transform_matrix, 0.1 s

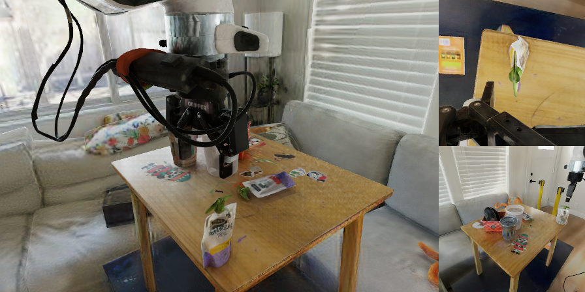R 404 -138 182, -2 1 -100, -2 100 1, 88. Camera 136 -454 391, 64 67 -39, 71 -70 -3
matrix: -1.000 -0.021 -0.019 0.404 -0.022 1.000 0.009 -0.138 0.019 0.009 -1.000 0.182; gripper: 0.088

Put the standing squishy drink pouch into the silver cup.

matrix: -0.999 -0.048 -0.007 0.409 -0.048 0.999 0.002 -0.153 0.007 0.002 -1.000 0.183
